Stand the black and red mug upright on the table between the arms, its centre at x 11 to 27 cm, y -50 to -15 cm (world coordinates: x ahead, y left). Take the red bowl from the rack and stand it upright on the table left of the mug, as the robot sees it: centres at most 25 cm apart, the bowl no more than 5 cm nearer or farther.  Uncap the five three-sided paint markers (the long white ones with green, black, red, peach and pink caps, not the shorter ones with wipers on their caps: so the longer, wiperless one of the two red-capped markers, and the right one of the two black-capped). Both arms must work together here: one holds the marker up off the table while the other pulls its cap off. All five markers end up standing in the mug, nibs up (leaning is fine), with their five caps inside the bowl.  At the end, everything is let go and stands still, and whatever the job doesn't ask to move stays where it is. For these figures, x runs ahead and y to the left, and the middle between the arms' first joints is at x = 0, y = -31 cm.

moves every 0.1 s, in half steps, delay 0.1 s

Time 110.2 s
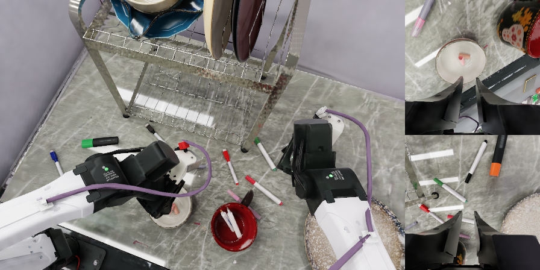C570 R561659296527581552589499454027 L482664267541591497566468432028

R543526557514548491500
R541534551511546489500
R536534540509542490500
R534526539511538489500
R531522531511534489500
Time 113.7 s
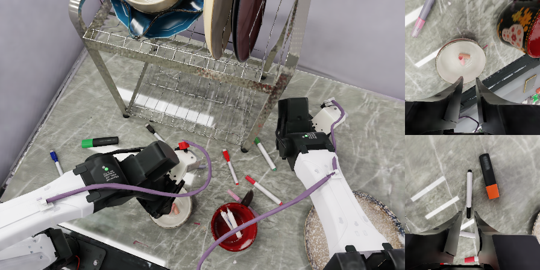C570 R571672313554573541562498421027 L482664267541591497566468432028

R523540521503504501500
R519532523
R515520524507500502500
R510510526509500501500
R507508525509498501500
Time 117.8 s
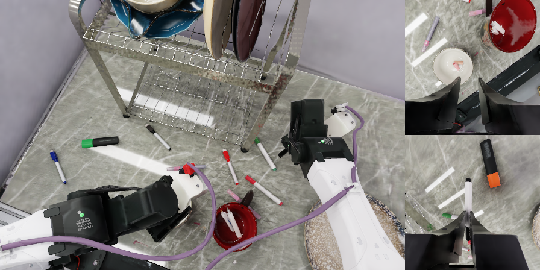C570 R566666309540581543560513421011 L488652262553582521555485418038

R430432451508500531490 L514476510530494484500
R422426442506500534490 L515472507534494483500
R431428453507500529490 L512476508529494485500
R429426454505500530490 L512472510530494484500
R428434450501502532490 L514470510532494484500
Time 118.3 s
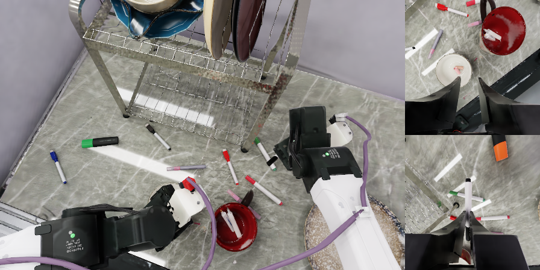C570 R556659301525586544557523421011 L491648260558576530553493416038

R420434440500502534490 L515466507536496482500
R432436449502502529490 L511470507532496482500
R430432445500502530490 L511468511532496482500
R429438441497504531490 L511468513534494483500
R421442431494504534490 L514464510538496481500
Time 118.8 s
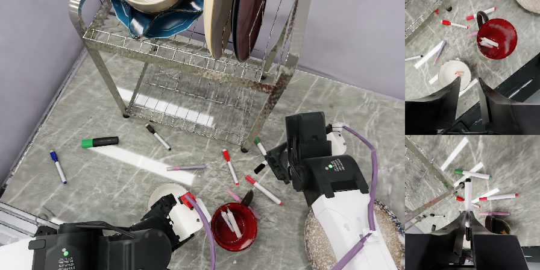C570 R545652294511590542552531420011 L493644259563567539552501414038

R432448444495504527490 L514468508532496484500
R431444442498504522490 L511466511532496484500
R432448438498504518490 L511462513533494481500
R421448431497504516490 L512458508537496480500
R437452440499502513490 L509464507532496482500
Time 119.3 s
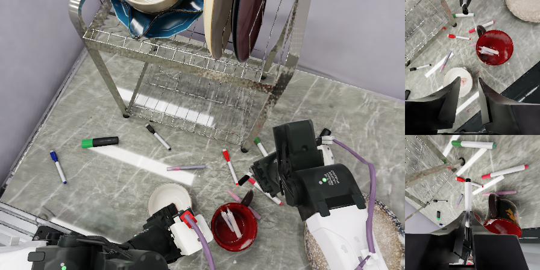C570 R533648285500593538547533418011 L496640258568556547550512414038

R443458440502504510490 L508464510530494482500
R452464445500506506490 L507464512528494483500
R452468445501504504490 L506468511528494483500
R456466452 L505470507526494484500
R470468460504506500490 L503472507522494485500
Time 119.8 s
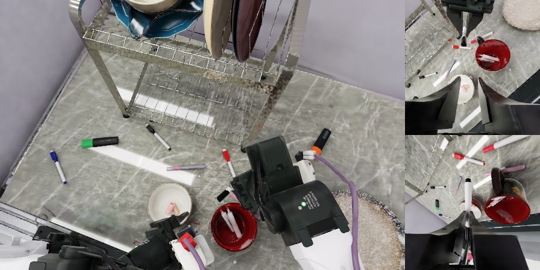C570 R521644276494593535546534418011 L499636256572546552549520415038

R483470466506506498490 L500474511518494487500
R487472471506506498490 L498478511515494488500
R490474474506506498490 L495482510513494489500
R491476476506504498490 L495484508511494489500
R491476476506504498490 L494484507511494489500
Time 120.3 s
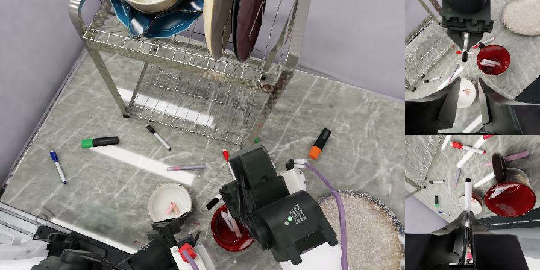C570 R516643273495593536545534417011 L500634257574540555549525416038

R490476474506504498490 L496484506511494489500
R493474475506504498490 L494486507511494489500
R498474477506504498490 L494488507509494490500
R503474484506504498490 L492490507508494493500
R505476485 L492490507505492492500
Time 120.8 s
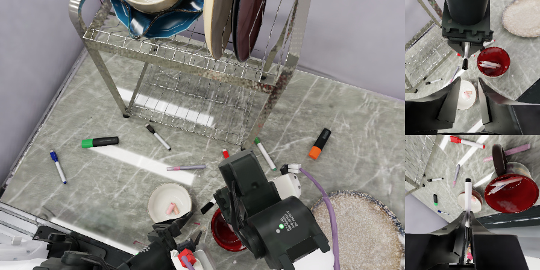C570 R513643271495593535545534417011 L501633256575537556549527417038

R506476487 L492490507505494492500
R506476487 L492492507505494492500
R504476488 L492492507504494494500
R504478488 L495494504502496495500
R504484492 L499494503
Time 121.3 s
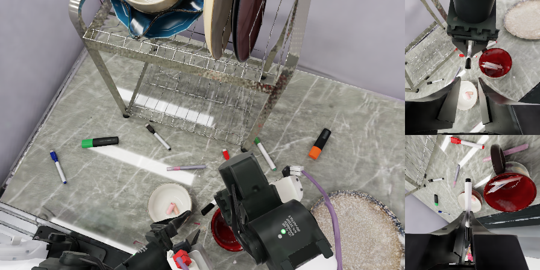C570 R514641270496593537544535417011 L500632257574534558551527419038

R503494497
hold
L500504500
R497502503 L499504498
R497502503 L499504498
R497502503
R497502503
R497502503
R497502503
R497502503
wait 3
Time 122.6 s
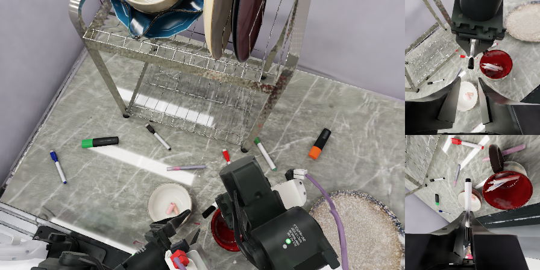C570 R514640269497593538544535417011 L500631257574532559553527419038

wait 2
R499496503
R498496501
R498496501 L510510505
R498496501 L521516511
R499496503 L530522518
R499496503 L538522522
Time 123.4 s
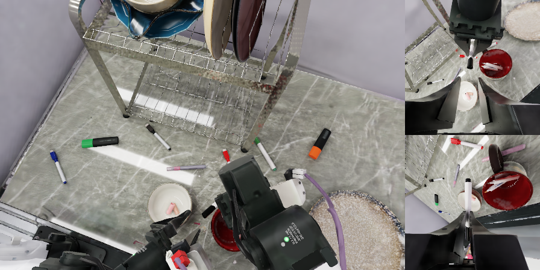C570 R514640269497593537544535417011 L500632257574533558552527419038

R499496503 L539518524
L535510519
L532504516
L526500514
L525500516
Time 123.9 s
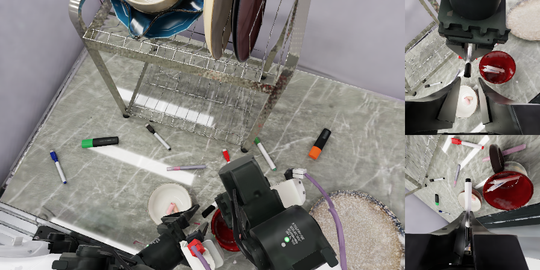C570 R514640269497593538544535417011 L504636260574534558551527419038

L525502516
L527502520
L525500516
L520498514
L518494508
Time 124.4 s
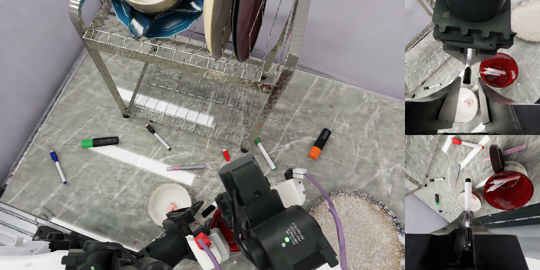C570 R514640269497593538544535417011 L506638262574535558551527419038

L515492507
L514492508
L514494508
L512494508
L508492505
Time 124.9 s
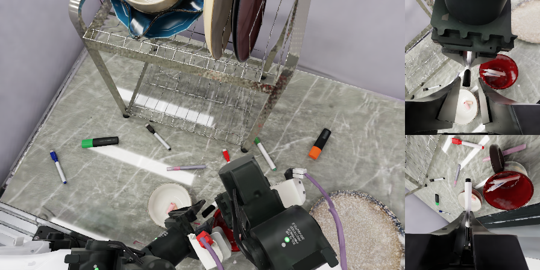C570 R514640269497593538544535417011 L507638263574534558551527419038

L507490502
L504490500
L504490499
L502492499
L502494499
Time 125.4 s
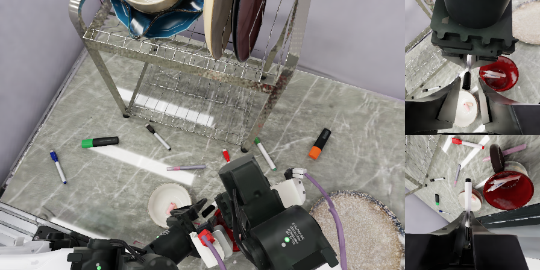C570 R514640269497593538544535417011 L508638263574533558551527419038

L502496499
hold
hold
hold
hold
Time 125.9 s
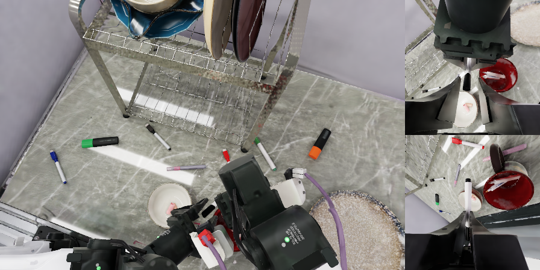C570 R514640269497593538544535417011 L508637263575533558552526419038

hold
L498502501501500502462
L498500501501500502462
L498500501501500502475
L499500498500500500490
L499502498500500500490
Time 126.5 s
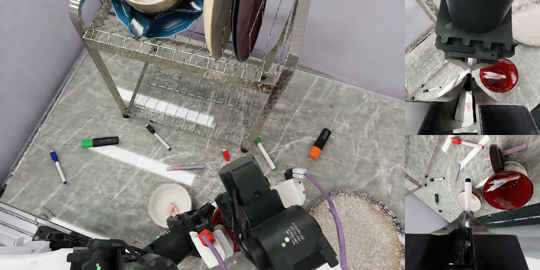C570 R514640269497593538544535417011 L508637264574533558552527419011

L499502498500500500490
R513504506500502496490 L501494497499500498490
R523508511501506491490 L502488495500502496490
R535512514503510486490 L504482492500502494490
R541516517504510482490 L503476490499502492490
R548518520504512477490 L503472490500502489490
R553520523503514475490 L504468492500502489490
R558522523505516473490 L505466490500502487490
R558522523505516473490 L505466490500502487490
R565524525505516473490 L505462490499502485490
R570524527506518470490 L507458489499502485490
R573526528505518468490 L506456487500504483490
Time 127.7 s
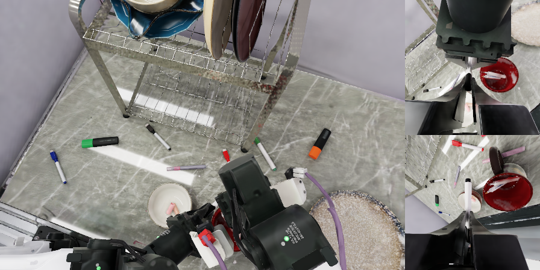C570 R516640270500592539543535417011 L508636264574533558552527419011

R551524515502512476490 L502462489499504485490
R531520503500506483490 L498472494500502489490
R523518500498504488490 L499478496501502491490
R520516497498504488490 L499480496499500492490
R519518495496504491490 L499480496499500492490
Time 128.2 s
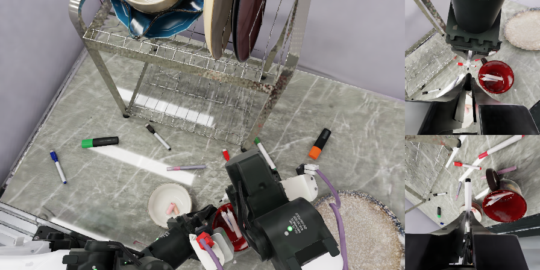C570 R522641274510591541541534415011 L509633263576530558552525418011

R517518494496502491490 L499482496499500492490
R517518494495502491490 L499482496499500492490
R512516493495502493490 L499486496500500494490
R509510495 L499492498
R506506493
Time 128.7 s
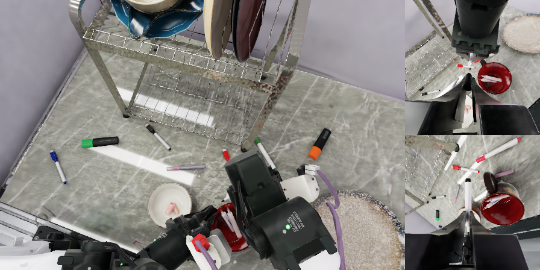C570 R524643274514590541541532415011 L509631262577528557552523418011

R502502495
R502502495 L499504503
R500502496 L499504503
R500502496 L499504503
L499504503
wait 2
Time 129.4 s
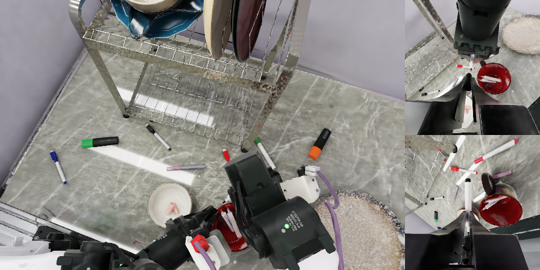C570 R524644273515590540542531415011 L509630262578527557552523418011

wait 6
R493498494496502508490 L493516509495500504490
R489496487490506514490 L485530518492502507490
R480494475483510523490 L472554528484502515490
R473490467478514532490 L458576537476504522490
R470486471480514533490 L457580529475506524490
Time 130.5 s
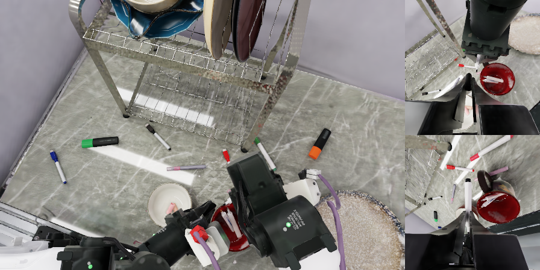C570 R524645271512593534537528412011 L508632266576530558554522419011

R465480470479516536490 L452586520469510526490
R462478467478518538490 L449592511466512530490
R466478472480516533490 L451584506469510526490
R463478469477518536490 L442588500466510530490
R461476465474522538490 L438590493463512531490
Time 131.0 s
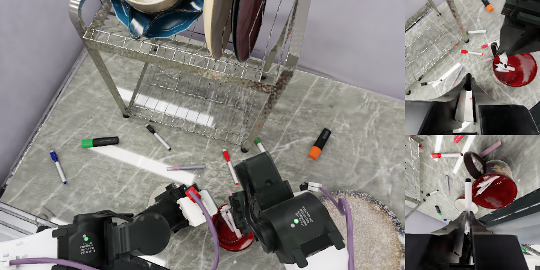C570 R520644265500598521523521405011 L500643273571547553552517416011

R466478472478518534490 L445576491469510525490
R463476469475520535490 L437580485466510528490
R461476465474522538490 L433582474462510529490
R465488464471522537490 L423586471457510533490
R470502464472522534490 L415590466456508536490
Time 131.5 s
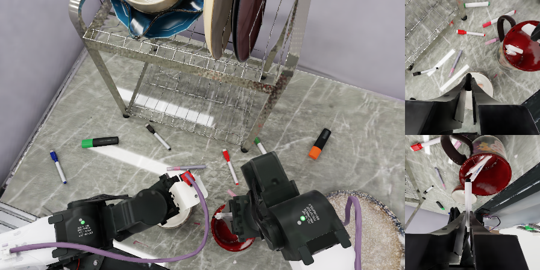C570 R516643260485599508508510401011 L491654275564563543548511413011

R487534471478516527490 L430592462462508529490
R499554475484510519490 L447590460469508525490
R503546490496504517490 L462578467475508518490
R501532502506502515490 L478568476481506511490
R496522508512498515490 L488562485486504507490
